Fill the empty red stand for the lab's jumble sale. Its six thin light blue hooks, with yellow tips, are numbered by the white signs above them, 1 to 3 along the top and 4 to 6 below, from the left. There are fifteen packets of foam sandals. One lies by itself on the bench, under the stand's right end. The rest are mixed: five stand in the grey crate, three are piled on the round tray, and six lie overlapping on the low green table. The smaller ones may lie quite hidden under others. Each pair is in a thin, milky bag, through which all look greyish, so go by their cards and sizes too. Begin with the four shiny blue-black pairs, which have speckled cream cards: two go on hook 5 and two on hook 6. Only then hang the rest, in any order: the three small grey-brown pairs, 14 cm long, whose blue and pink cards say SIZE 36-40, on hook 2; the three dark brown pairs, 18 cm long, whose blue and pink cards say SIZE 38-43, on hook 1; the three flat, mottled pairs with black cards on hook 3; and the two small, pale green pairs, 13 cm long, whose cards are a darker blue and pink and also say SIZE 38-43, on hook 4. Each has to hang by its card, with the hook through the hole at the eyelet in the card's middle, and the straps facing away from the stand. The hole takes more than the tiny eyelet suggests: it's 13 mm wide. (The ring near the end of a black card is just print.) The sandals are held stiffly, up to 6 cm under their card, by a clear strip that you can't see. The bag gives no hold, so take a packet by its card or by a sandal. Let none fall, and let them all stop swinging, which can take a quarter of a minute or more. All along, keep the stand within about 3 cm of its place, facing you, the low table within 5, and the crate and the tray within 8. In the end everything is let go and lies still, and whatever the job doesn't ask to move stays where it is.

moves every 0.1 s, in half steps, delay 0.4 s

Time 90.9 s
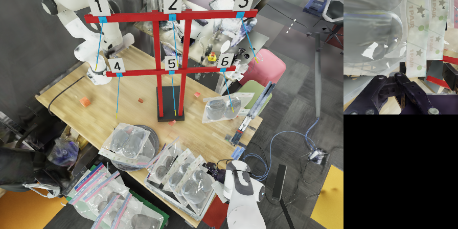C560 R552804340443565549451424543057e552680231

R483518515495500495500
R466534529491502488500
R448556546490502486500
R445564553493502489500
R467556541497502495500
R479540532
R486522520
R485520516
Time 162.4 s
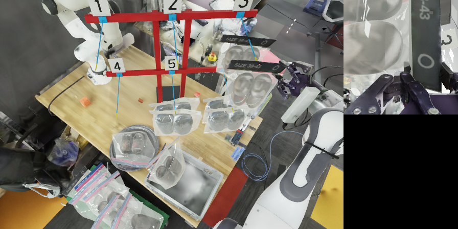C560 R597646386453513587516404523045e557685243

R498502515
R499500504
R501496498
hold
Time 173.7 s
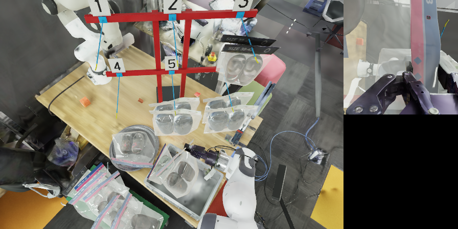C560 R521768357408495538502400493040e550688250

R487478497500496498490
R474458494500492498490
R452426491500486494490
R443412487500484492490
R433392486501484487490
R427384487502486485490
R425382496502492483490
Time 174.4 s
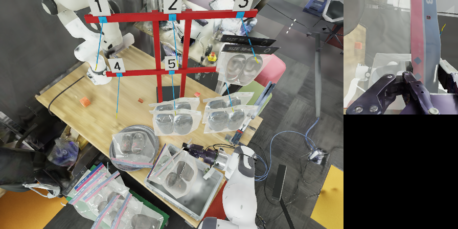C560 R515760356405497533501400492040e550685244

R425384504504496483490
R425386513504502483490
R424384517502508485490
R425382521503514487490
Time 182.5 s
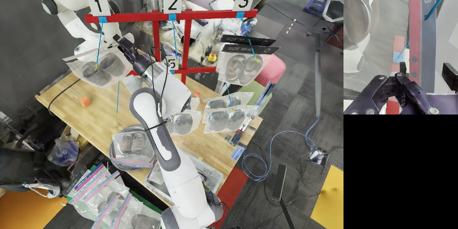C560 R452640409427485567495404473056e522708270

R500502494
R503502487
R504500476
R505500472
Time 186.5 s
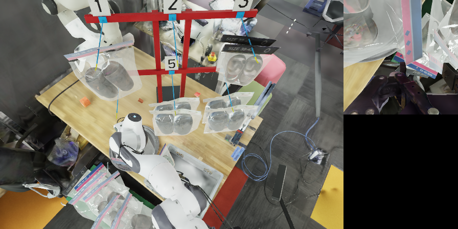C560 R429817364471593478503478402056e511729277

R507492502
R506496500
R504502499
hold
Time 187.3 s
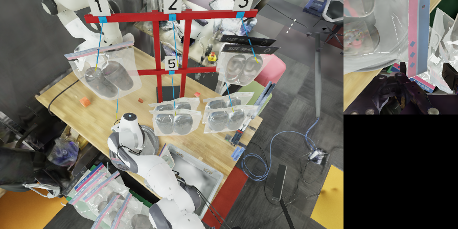C560 R427822364474594476505477403056e508738280

hold
hold
R495526495500496500500
R491552488498492500500
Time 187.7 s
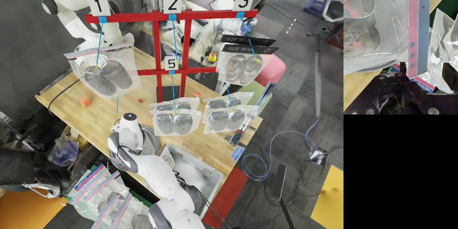C560 R428822364474594476505477403056e508739280

R483578482499492502500
R478582485499494504500
R483558488
R485540491
R488524495
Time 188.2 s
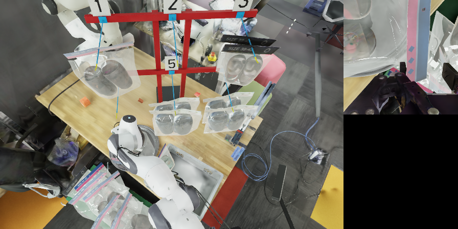C560 R426831362476593474509475404056e507742280

R490524494
R493516498
R496506501
R496496501
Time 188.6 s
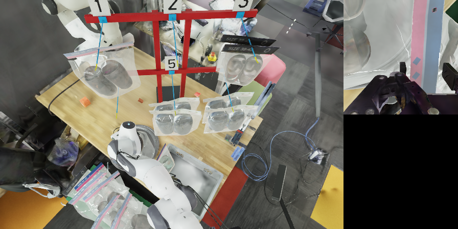C560 R424841359475593473511475404056e505747280

hold
hold
R498500500500500500460
R500500500500500500460
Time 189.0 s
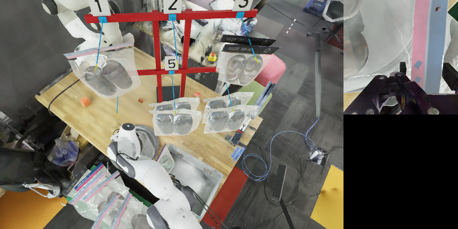C560 R423843359475593474511476404056e505748280

R500500500500500500460
R500502500500500500460
R500502500500500500460
R500500500500500500460
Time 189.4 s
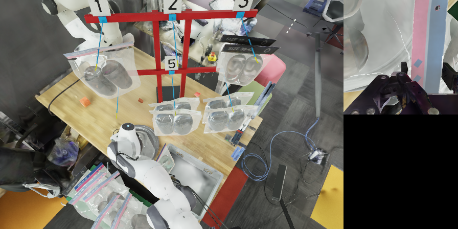C560 R423843359475593473511475404043e505748280

hold
hold
hold
hold
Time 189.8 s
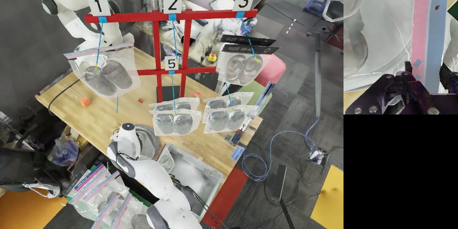C560 R423843359475593473511475404042e505747280

R500480500
R500458500
R500428500
R502416500
R502434500
R503456497
R501484498
R502494500
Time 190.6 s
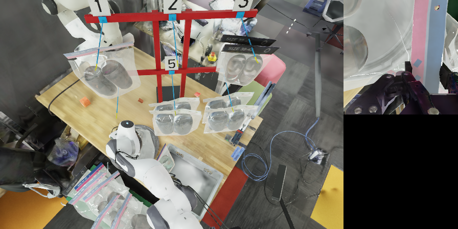C560 R423831359475593474511476404042e505743279

hold
hold
hold
hold
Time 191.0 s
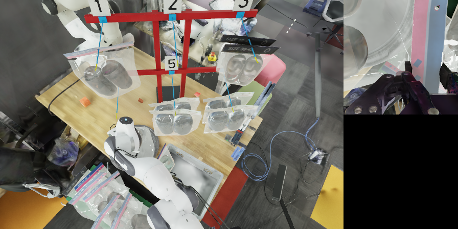C560 R423826359475593473511475404042e506738279

R493480498497512503490
R488466495494522508490
R483440488491536513490
R482428484487546514490
R482412478487552514490
R486404477485554514490
R500390475483560513490
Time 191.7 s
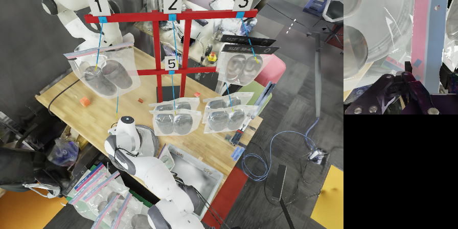C560 R420819358466591474497471404042e508732277

R511380477481564513490
R526378481478564512490
R534384481474562513490
R545390491472562513490
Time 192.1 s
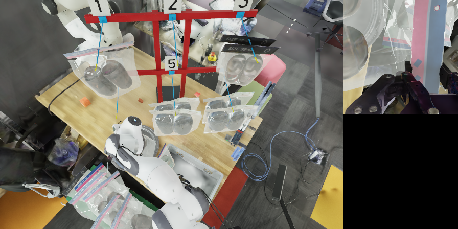C560 R417799355449584481463458417042e515713269

R552388495473562515490
R563384497475562515490
R570382499477562514490
R581386504481560513490
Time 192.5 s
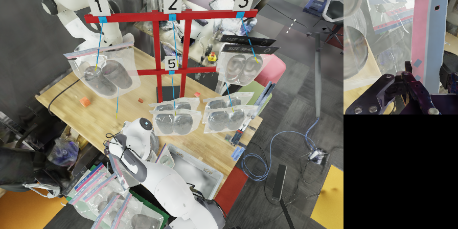C560 R423773352435576494435441452042e524695254

R586390505483560515490
R593396510487558516490
R593398510491556513490
R596400511495556514490
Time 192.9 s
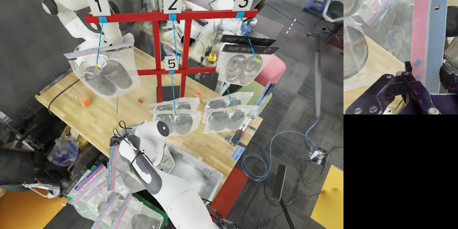C560 R437747353429569513430429494042e533684238

R599400510499556513490
R603404509502556516490
R603406507504556516490
R603406507511554518490
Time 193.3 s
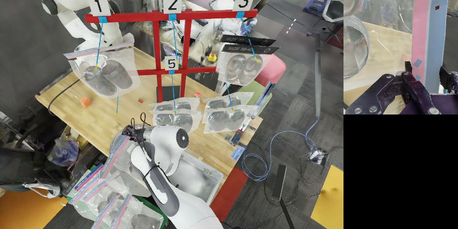C560 R456724356432563538443422527042e541679220

R604406505513554517490
R606406504517552518490
R606406504519550518490
R606406502524548521490
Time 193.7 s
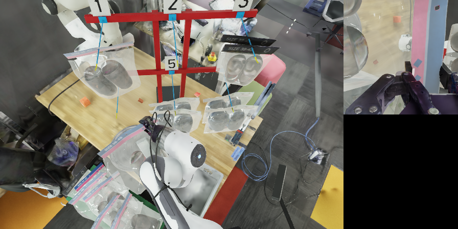C560 R478703358446553565468415542042e545678205

R607406500526548520490
R607406500531546517490
R605406500533546515490
R586422515528536512490
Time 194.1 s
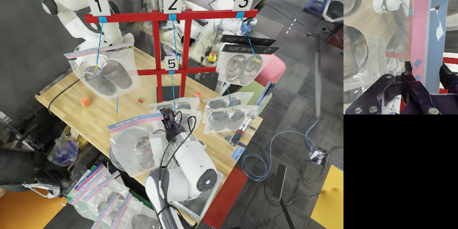C560 R500682359467535588496407536042e540680193

R565440529522528507490
R527466541511514503490
R505486544
R492496527
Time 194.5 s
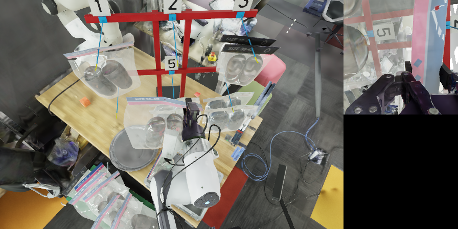C560 R521663360494512599514402513042e530682190

R502492508
R504498499
hold
R503498497
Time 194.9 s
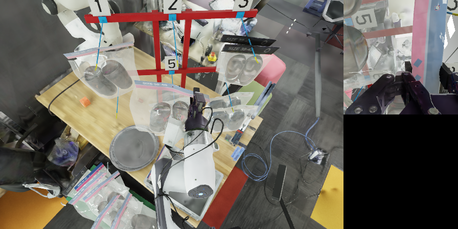C560 R523659367499507600516402507042e524682196

R506498499
R504500499
hold
hold
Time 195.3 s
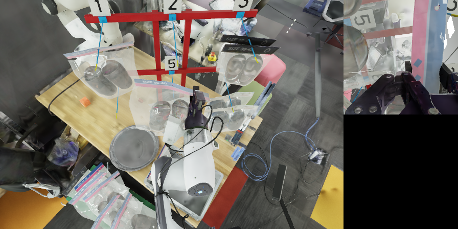C560 R523659367500507600516402507042e524682197

hold
hold
R507478504
R515458511502500500490
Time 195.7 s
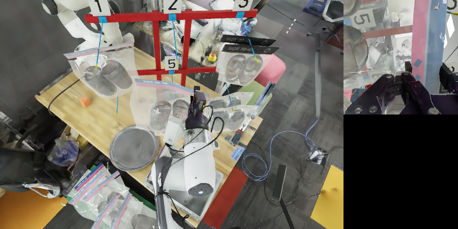C560 R524659367500507600516402507042e524682198

R522438523504500499490
R525434535506498499490
R515458542
R502480543
R496498524
R498496509
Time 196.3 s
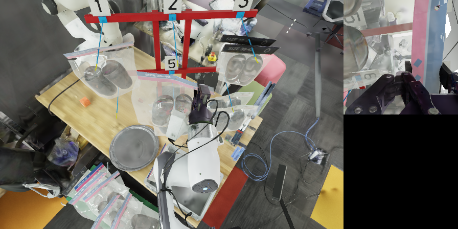C560 R528648370500504600516401504042e525681201

hold
hold
hold
R500500510
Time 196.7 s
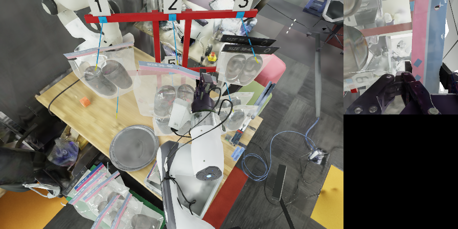C560 R528646375499504600515401504042e527680207

R499502519
R499502527
R499498527
R498500525
R498502525
R500506523
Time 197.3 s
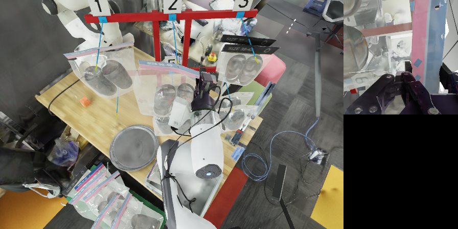C560 R528646378499504600515401504042e527680209

R499504521
R499502513
R500498506
R502496501
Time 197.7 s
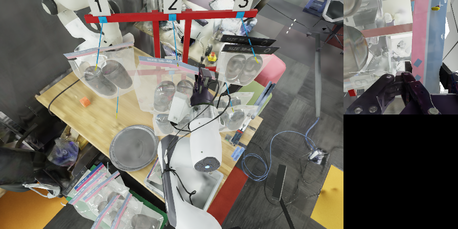C560 R527647383499504600515401504042e527680214

hold
hold
hold
hold
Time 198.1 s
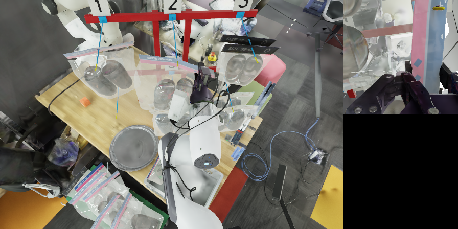C560 R527647384499504600515401504042e528680216

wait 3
R499500511
R499500519
R499502529
R498500532
R496500532
R497498530
R496500526
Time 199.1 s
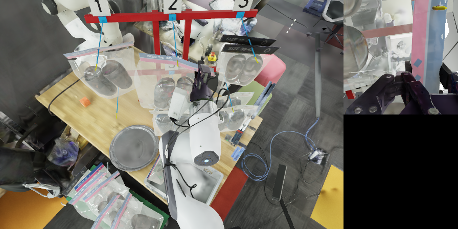C560 R528647387499504600515401504042e528680219

R496500526
R496502524
R498502523
R497502521
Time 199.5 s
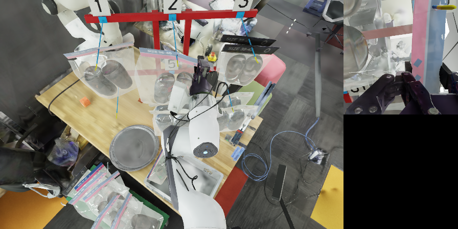C560 R527647393499504600515401504042e529681225

R497502521
R497502521
R497504521
R495504522
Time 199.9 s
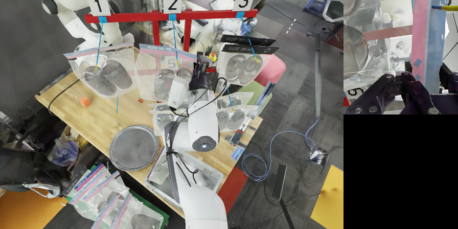C560 R527647398499504600515401504042e530682229

R495504522
R497504521
R498504523
R497504519
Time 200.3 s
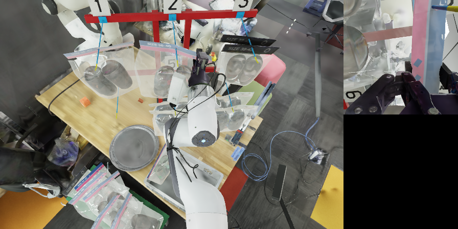C560 R526647402499503600515401503042e530683233

R498504515
R498506507
R499506504
R499506504
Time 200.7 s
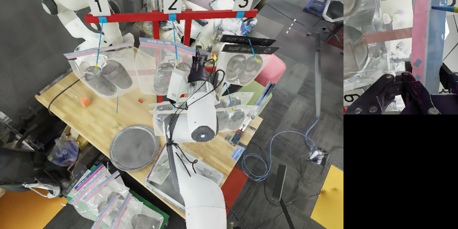C560 R526647406499503600515401503042e530684237

R499506504
R499506502
R499506502
R499504502
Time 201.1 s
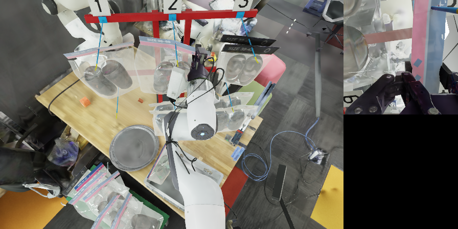C560 R526647406499503600515401503042e530684238

hold
hold
hold
hold
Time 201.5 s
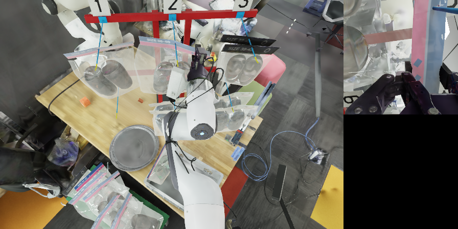C560 R526647407499504600515401504042e530684238

R500502500500500500515
R500500500500500500515
R500500500500500500515
R500502500500500500508
hold
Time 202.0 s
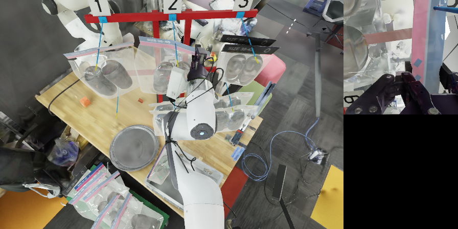C560 R526648407499504600515401504042e530684238

hold
hold
hold
hold
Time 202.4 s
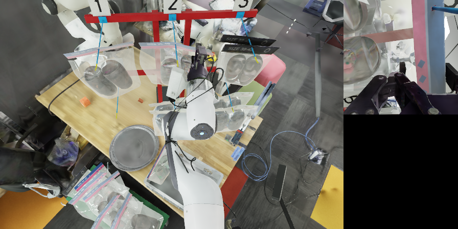C560 R526648407499504600515401504057e530684238

hold
hold
R500500492
R500500484
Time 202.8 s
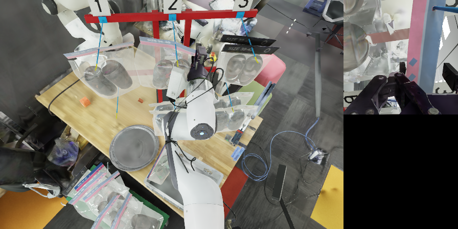C560 R526648407499504600515401504057e530684238

R499502480
R503504479499500502500
R505502480
R501500479
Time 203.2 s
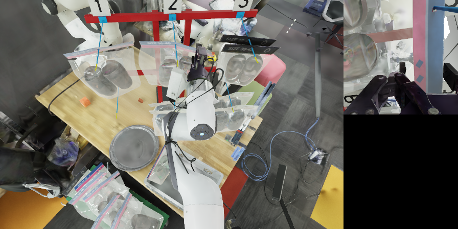C560 R526647405500504600515401504057e529684237

R502502475
R502502468500502498500
R503500456501504496500
R502498444503506495500
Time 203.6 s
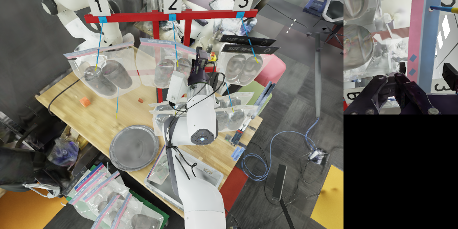C560 R526647401500504600516401504057e529683232

R502500427
R506502418500504500500
R507514414494500508500
R503528413488496511500
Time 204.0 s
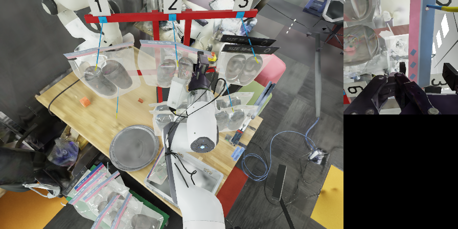C560 R527646393502503600514401502057e527681224

R496566419474486521500
R496592425467482531500
R487620441456476538493
R482632453452474539493
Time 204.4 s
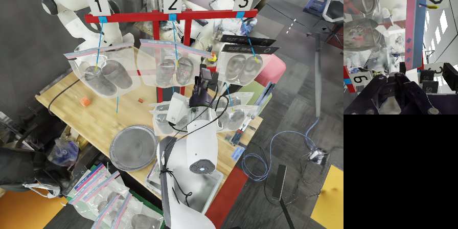C560 R527648376502506600518402505057e525681208

R480642470450472539500
R482640476453476541500e551494498
R478642479453478541500
R477640481453480541500
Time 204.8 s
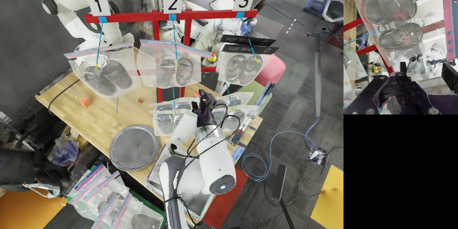C560 R525672363482533593540416538050e532681194

R479638481453482541500
R478636479451484541500
R478638479449488542500
R478636477449490544500
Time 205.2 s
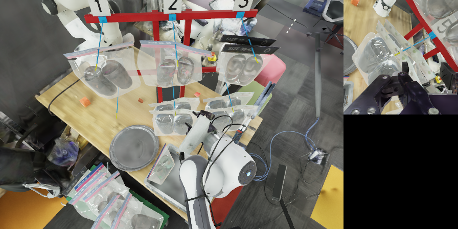C560 R521702358455553572553451569050e541680195

R479636474449492544500
R481634472447494544500
R481630472447498544500
R480630470447500544500
